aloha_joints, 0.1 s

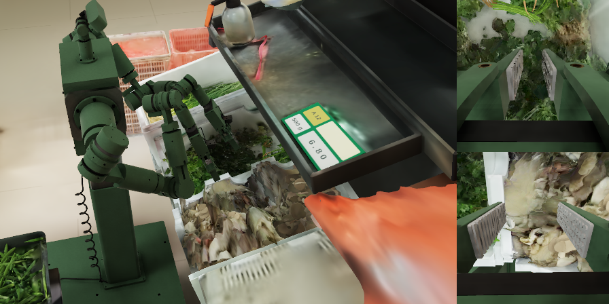R joints 144 -103 50 120 26 -151 -118, 364 -263 141, 35 0 -94, 2 -100 0, 58. L joints -120 -119 152 -77 10 99 -54, 520 2 47, 49 -10 -87, -18 -98 2, 22. Camera 3 -1772 1399, 21 77 -60, 96 -26 0
[-2.101, -2.082, 2.650, -1.352, 0.174, 1.726, -0.938, 0.26, 2.507, -1.802, 0.874, 2.093, 0.447, -2.635, -2.067, 0.68]

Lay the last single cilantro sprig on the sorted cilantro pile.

[-2.008, -2.083, 2.706, -1.482, 0.193, 1.882, -0.994, 0.28, 2.507, -1.802, 0.874, 2.093, 0.447, -2.635, -2.067, 0.71]
